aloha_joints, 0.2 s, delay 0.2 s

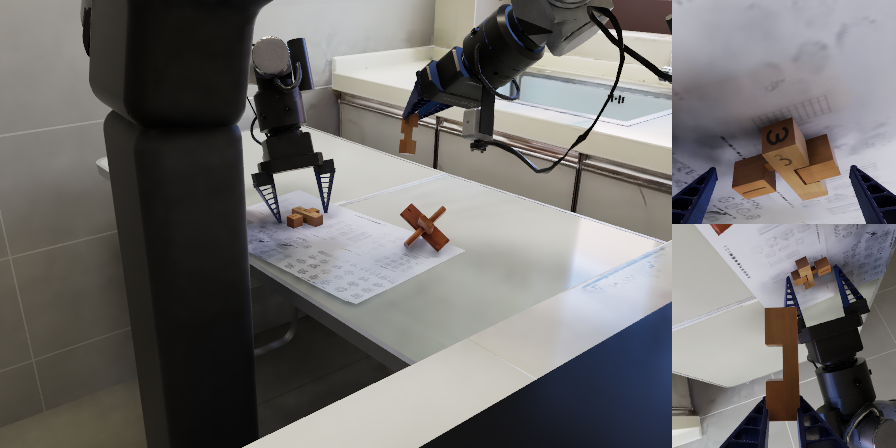R joints -58 -65 68 -96 -129 48 27, 322 -52 221, -14 72 -68, -96 7 27, 19. L joints -3 30 -23 -107 44 78 -15, 222 129 21, 0 -34 -94, 98 -18 6, 88. Camera -344 -830 451, 52 77 -38, 83 -56 0
[-0.046, 0.525, -0.401, -1.862, 0.770, 1.355, -0.267, 0.85, -1.017, -1.128, 1.181, -1.672, -2.255, 0.845, 0.475, 0.18]

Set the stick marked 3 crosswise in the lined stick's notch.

[0.125, 0.439, -0.259, -1.908, 0.769, 1.271, -0.458, 0.86, -1.017, -1.128, 1.181, -1.672, -2.255, 0.845, 0.475, 0.00]
